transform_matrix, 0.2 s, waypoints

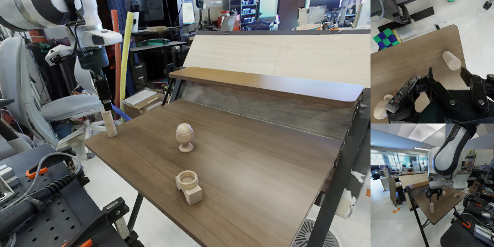R 496 216 118, 1 3 -100, 26 96 3, 61. Camera 298 -390 326, 57 69 -45, 74 -67 -9
matrix: -0.965 0.263 0.009 0.496 0.263 0.964 0.032 0.216 0.000 0.033 -0.999 0.118; gripper: 0.061

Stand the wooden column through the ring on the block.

matrix: -0.960 0.278 0.001 0.496 0.278 0.960 0.005 0.226 0.000 0.005 -1.000 0.114; gripper: 0.062
